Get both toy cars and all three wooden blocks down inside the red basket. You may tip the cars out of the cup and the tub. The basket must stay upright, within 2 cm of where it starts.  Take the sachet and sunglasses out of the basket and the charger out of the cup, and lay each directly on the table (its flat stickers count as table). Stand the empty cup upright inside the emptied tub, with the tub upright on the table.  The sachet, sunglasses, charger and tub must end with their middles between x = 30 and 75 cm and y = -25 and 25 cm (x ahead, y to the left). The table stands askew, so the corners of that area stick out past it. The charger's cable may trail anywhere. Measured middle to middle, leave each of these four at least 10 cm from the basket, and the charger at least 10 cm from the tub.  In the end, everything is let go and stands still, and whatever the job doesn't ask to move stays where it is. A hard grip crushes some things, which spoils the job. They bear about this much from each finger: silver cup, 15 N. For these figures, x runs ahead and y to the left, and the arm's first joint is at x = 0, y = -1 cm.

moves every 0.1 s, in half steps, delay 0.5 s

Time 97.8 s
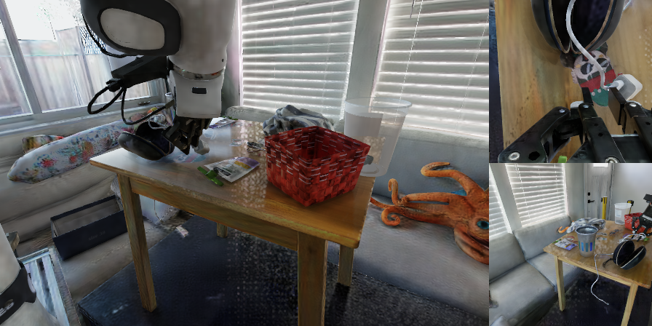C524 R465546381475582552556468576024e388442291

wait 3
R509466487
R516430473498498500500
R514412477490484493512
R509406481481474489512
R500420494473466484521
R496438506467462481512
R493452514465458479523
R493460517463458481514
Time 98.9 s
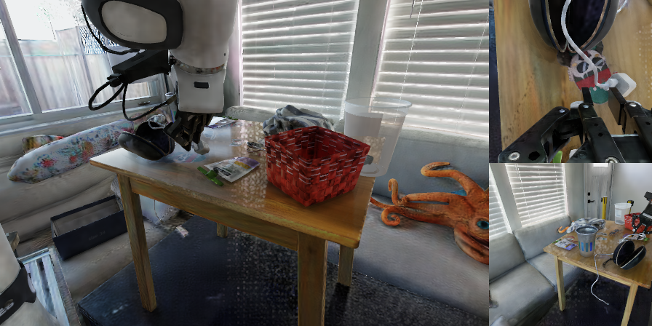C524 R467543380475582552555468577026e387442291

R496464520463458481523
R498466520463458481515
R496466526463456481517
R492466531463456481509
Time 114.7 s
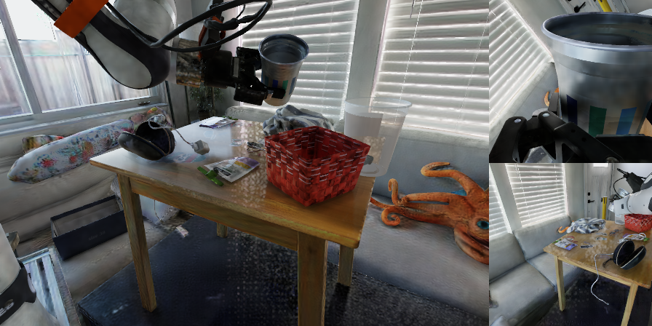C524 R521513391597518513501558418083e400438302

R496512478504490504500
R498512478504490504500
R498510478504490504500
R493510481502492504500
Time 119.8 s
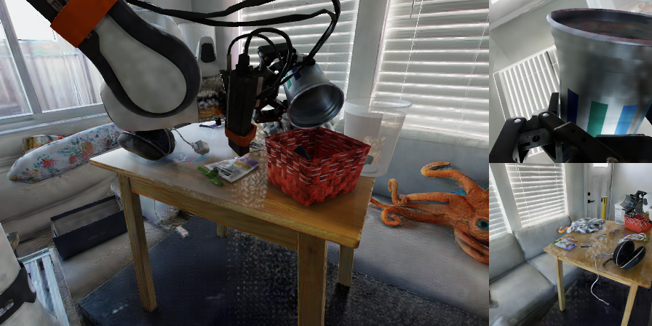C524 R529512375595493531492590542083e404440291

R496496496
R500498496
hold
hold
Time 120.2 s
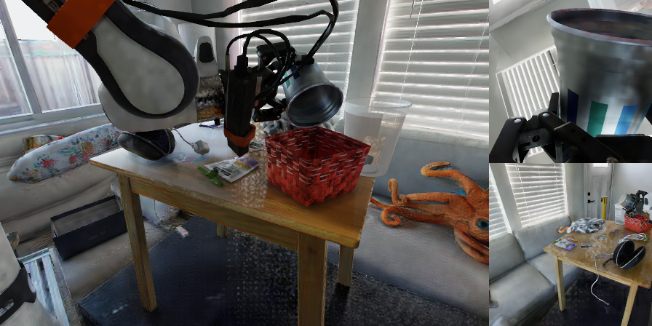C524 R528511375595492531493590544083e404440290

hold
hold
R502504502
R502504502
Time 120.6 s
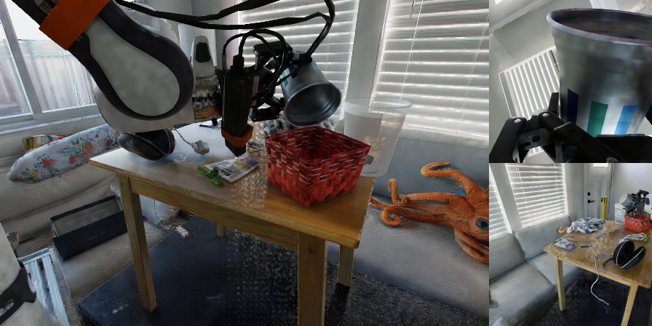C524 R527510374595491531494589545083e403440289

R502504502
R502504502
R501506512484500499500
R500508522468500496500
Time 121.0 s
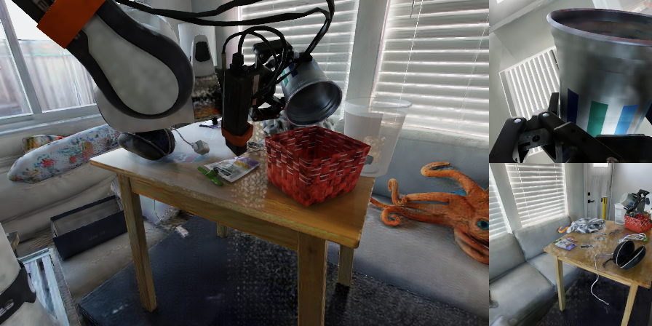C524 R527510374595491531494590544083e402440289

R500510530456500495500
R501512534450502496500
R503510534448502498500
R505510537448504498500
R501510538448502498500
R499510538446502498500
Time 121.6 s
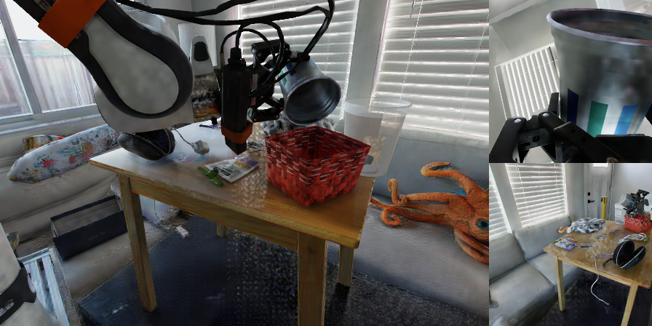C524 R527510376594491532497593535083e402440290

R491510541446502498500
R487510541446504498500
R479508543448502498500
R473508544448502498500
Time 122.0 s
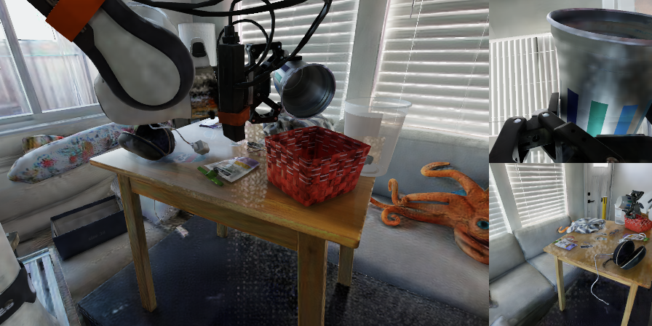C524 R525512380594496533501600510083e401440292

R469508544448502500500
R466508546448504500500
R462508547448506502500
R458510549448510504500
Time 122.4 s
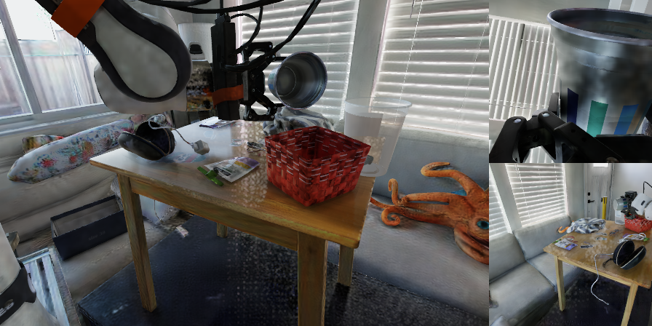C524 R523513386594502533505598481083e401439295

R452512550449514506500
R450514552451516506500
R446514554453520508500
R444516556455524509500
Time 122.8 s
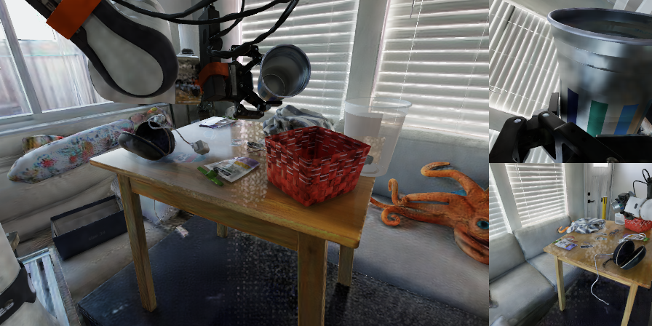C524 R517514391595508530507589455083e399439297

R439516560457528511500
R437518561457530513500
R437522563457532513500
R437524563459534515500
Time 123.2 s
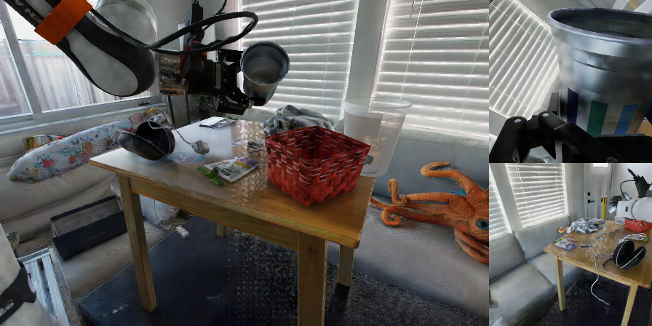C524 R509516397597516521502574433083e398439300

R437526565459534515500
R435528565459536515500
R435530567459536515500
R433530567459538515500
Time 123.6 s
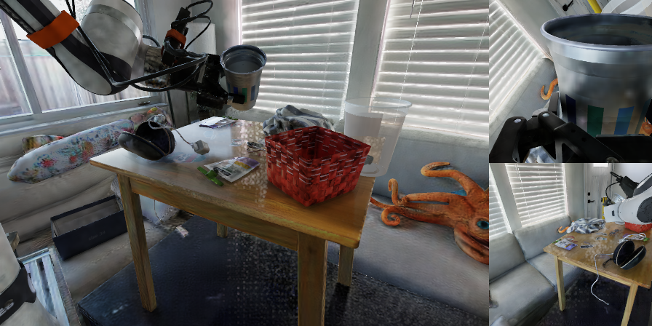C524 R499517403598522503490556418083e400438307

R431532569459538515500
R429532569459538515500
R428544571463536515500
R428554571467534514500
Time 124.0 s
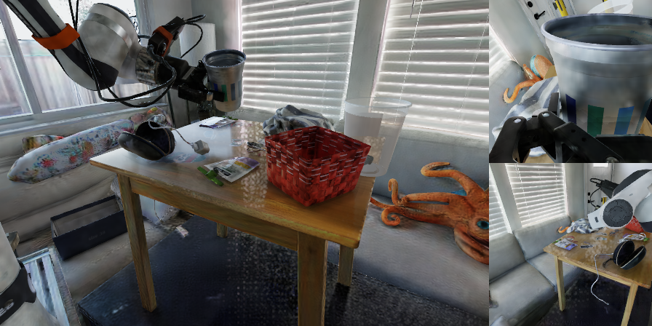C524 R489519409595524482474537411083e405439321

R439554562475530512500
R446566556483522509500
R452572550491516507500
R457568543496512506500
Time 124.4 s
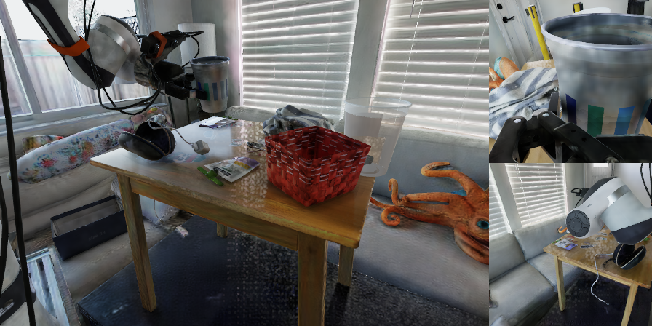C524 R479521416590522462458516410083e412445340

R466550531498510504500
R472542524502510502500
R477538518504508500500
R479536514506508500500
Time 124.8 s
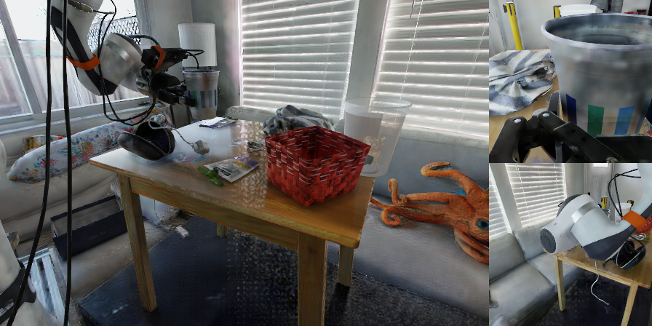C524 R471529424584519450449502414083e415455357

R479532512506508498500
R479526510506508498500
R481522509506506498500
R484520505504506498500
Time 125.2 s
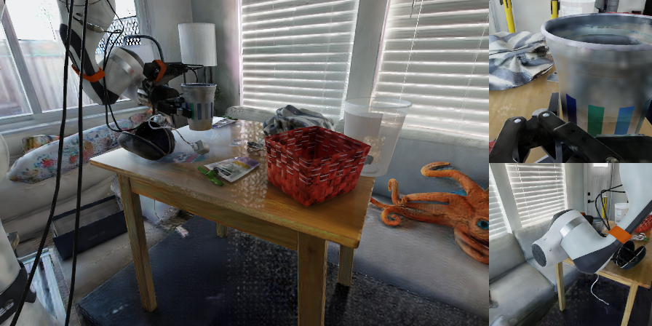C524 R468538428583519448447498415083e416461365

R486520503504506498500
R486522503506506498500
R486520505506506498500
R488516505506506498500
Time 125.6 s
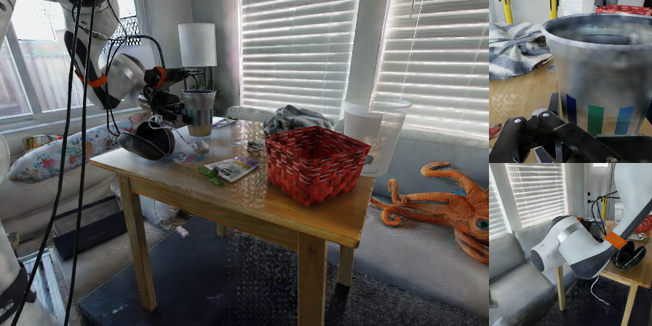C524 R467542429583520448447498415083e417464367

R488512505506506498500
R488508505506506498505
R488504505506506498505
R488504505506506498500
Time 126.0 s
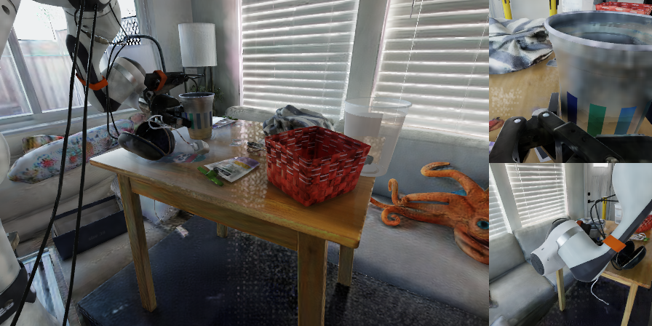C524 R467544429583519447447497415083e417465368

R488504503506506498500
R490504503504504498500
R492502501
R496500500
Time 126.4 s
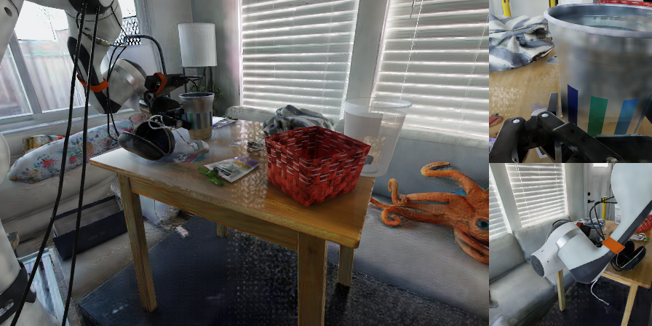C524 R467546429583519447446497416086e417466369

hold
hold
hold
hold
